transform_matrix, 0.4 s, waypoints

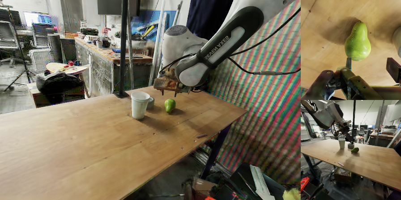R 600 -121 114, 29 -40 -87, 75 66 -6, 56. Camera 130 395 411, 69 -58 -45, -60 -79 11
matrix: -0.601 0.746 0.288 0.600 0.635 0.664 -0.396 -0.121 -0.486 -0.055 -0.872 0.114; gripper: 0.056

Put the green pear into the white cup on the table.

matrix: -0.498 0.798 0.340 0.584 0.661 0.603 -0.448 -0.121 -0.562 0.002 -0.827 0.080
